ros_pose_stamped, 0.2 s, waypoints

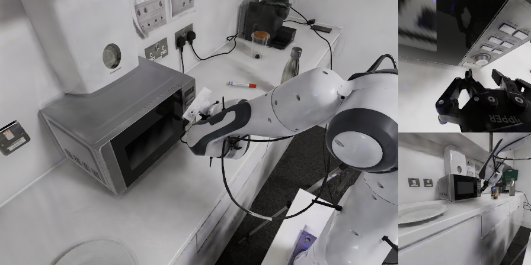R 596 -166 87, 69 -27 -67, 0 -93 38, 53. Camera 149 442 769, 42 -57 -70, -81 -58 -1
pose: {position: {x: 0.5960, y: -0.1663, z: 0.0873}, orientation: {x: 0.911, y: 0.073, z: 0.365, w: 0.178}}
gripper: {position: 0.0529}

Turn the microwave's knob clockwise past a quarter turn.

pose: {position: {x: 0.5959, y: -0.1675, z: 0.0916}, orientation: {x: 0.908, y: 0.073, z: 0.370, w: 0.185}}
gripper: {position: 0.0527}
